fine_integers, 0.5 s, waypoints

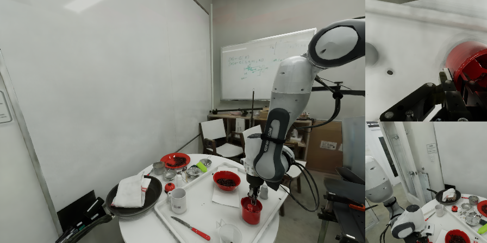R 452 -102 74, -3 -2 -100, 15 99 -2, 7. Camera 392 565 649, 54 -80 -25, -84 -55 -6
45213,-10174,7396,-2330,-31079,279,714

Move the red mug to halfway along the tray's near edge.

46300,-10126,6867,-2167,-31289,-80,3232
